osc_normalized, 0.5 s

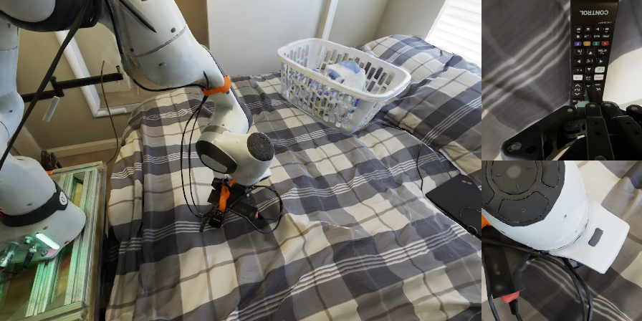R 477 -18 110, -14 36 -92, -80 51 32, 0. Camera 340 -493 779, 26 66 -71, 94 -33 3

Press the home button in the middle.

[-0.009, 0.003, -0.031, 0.010, -0.005, 0.004, 1.00]
